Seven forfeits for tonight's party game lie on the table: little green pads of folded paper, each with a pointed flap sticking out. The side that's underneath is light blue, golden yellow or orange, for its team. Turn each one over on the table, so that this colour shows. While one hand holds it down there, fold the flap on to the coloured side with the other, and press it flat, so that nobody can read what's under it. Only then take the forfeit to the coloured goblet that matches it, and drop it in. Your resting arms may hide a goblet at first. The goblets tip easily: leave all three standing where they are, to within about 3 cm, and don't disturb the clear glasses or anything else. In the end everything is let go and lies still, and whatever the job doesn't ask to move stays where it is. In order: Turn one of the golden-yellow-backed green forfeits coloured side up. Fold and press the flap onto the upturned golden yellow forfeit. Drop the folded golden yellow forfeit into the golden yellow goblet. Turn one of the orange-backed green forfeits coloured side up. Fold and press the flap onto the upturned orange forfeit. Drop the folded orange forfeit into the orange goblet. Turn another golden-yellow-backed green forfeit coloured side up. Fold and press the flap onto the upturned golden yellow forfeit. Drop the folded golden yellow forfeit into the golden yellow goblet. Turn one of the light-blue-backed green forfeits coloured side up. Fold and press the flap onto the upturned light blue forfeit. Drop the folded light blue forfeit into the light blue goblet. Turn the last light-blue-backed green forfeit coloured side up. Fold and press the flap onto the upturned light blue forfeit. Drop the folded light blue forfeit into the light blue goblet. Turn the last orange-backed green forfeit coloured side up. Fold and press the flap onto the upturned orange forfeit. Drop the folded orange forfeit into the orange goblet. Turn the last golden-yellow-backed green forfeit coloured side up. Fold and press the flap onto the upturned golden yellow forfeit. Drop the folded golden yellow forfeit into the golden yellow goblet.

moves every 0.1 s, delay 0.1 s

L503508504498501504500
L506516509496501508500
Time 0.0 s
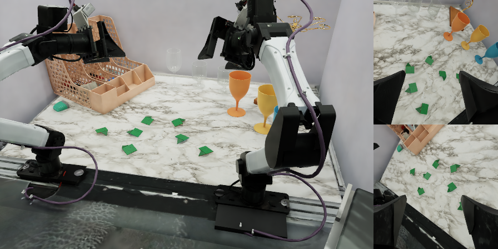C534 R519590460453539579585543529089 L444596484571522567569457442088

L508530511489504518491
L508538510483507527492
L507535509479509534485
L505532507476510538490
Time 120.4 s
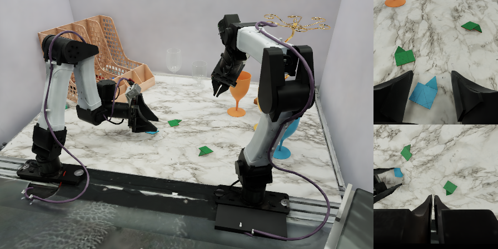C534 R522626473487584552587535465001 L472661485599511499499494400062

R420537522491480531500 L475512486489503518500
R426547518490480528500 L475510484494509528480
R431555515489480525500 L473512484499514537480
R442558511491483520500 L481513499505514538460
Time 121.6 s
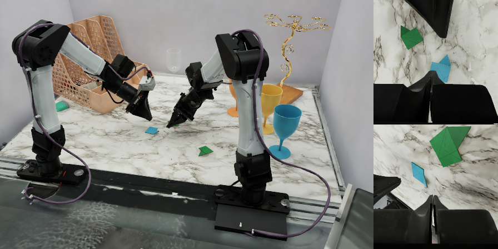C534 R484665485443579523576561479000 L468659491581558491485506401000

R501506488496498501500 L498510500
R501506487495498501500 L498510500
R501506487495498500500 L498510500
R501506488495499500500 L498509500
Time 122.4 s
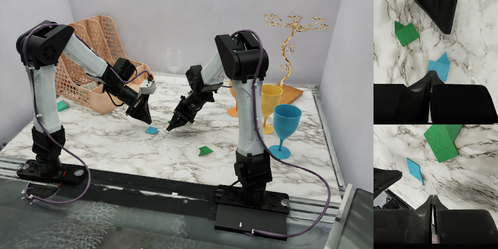C534 R483667483441578520575562478000 L467663490580559490484504401000

L501498500
L501498499
L501498499
hold
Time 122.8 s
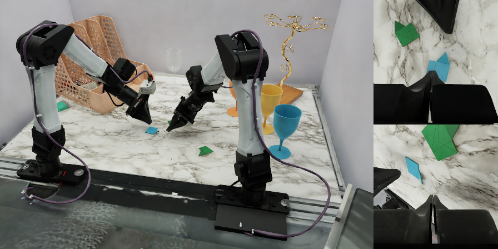C534 R484667482441579519575562478000 L467663490580559490484504401000

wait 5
R497505501499499499500 L501504505498499501500
R494510501498499499500 L502509509497499501500
R492514501497498498500 L502514510496499502500
R490513503498498499500 L501520506495499503500
R491508508499498499500 L498520503495499503500
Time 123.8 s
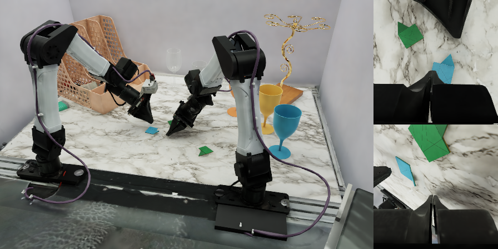C534 R483671480442580515577559476000 L468664492579560489484503401000

R493506511 L497516502496499503500
R493508511 L497513502497498502500
R494509508500500498500 L496512502497498502500
R493509509501499497500 L494510501497498502500
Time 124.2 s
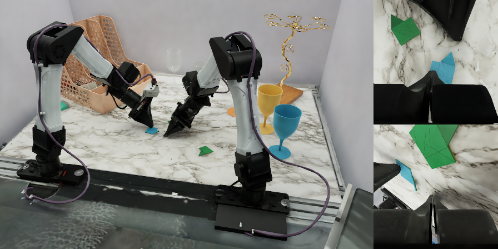C534 R481672481441580513576560477000 L468668492578561487484499401000

R491509509501499497500 L493508501498498501500
R490508509502499497500 L494506501
R490508509503499496500 L494505501
R490506510503499496500 L495505500
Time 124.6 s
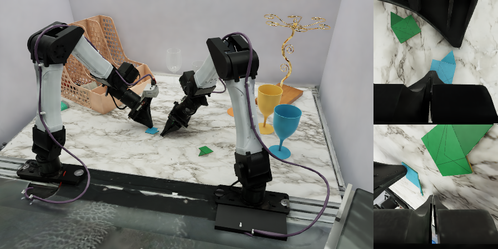C534 R477672482439578511575562479000 L468669493578561487485498401000

R490503511504499496500 L496505500
R490499512505499497500 L496505500
R491496511506500498500 L496505499
R490493512506500498500 L496505499
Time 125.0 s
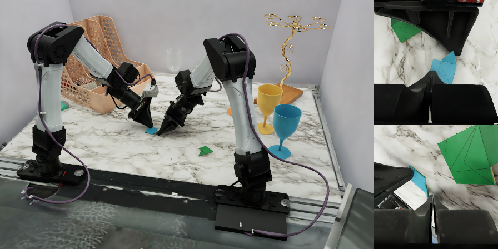C534 R474672483439578511576562482000 L468669493578561487485498401000

R489490514507500499500 L496505499
R490490515507500499500 L496505499
R492491514506500500500 L496505499
R496492514505501500500 L497505498
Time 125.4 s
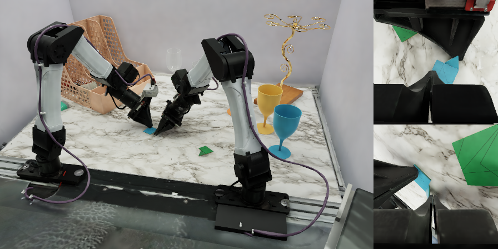C534 R472671483439578512577562485000 L467669493578561487485498401000

R497493513504501499500 L498505498
R497494513504501499500 L498505497
R497494513504501499500 L498504497
R498495511504501500500 L498504497
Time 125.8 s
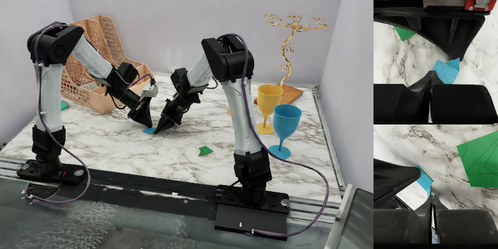C534 R471671484439578513577562485000 L467669493578561487486498401000

R496498507 L498504497
R494500505 L498504498
R494500505 L498504498
R492502504501499501500 L498504498
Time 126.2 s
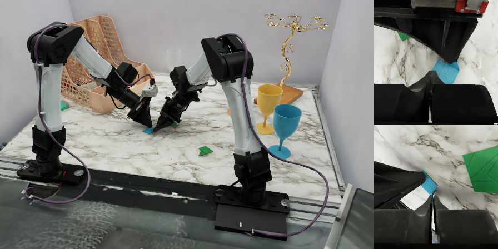C534 R470670487439578515577562486000 L467669493579560487486498401000

R492503502 L498504498
R493503502 L498504498
R494505501500499500500 L498504498
R495506502 L498503498
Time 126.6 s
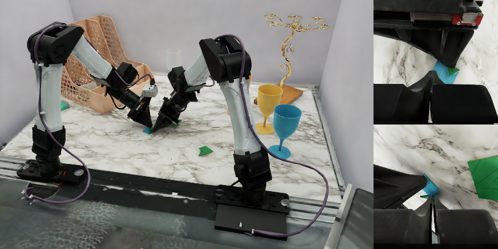C534 R469671487440578514577562487000 L467669493579560487486498401000

R496505502 L498503498
R496505502 L498503498
R496504502 L498503498
R496504502 L498503498
R496504502 L498504498
R496505502 L498503498
R496505502 L498503498
R496504502 L498503498
R498499501501500500500 L496497499501499501500
R500494499501501500500 L494492499502498500500
R505488500500505494500 L483488499502497500500
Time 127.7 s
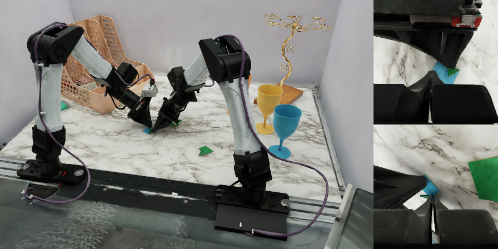C534 R469671487440579513578562487000 L467669493579560488486498401000

R511482501500509488500 L471485499502495500500
R517480501502517474514 L452481491500499501500
R521478503506524463506 L440477484500503500500
R517475502508525458518 L435467483502508498500
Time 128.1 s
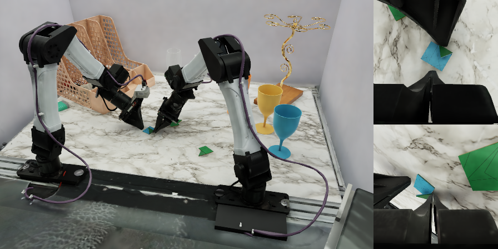C534 R471671487453587517585550481005 L457669491577562489491495401000

R515477499509523457509 L434461481503511495500
R514483498507520462529 L441460485503512494500
R515492497504518465519 L449459493504512493500
R515505497501515470527 L462460503507510493500
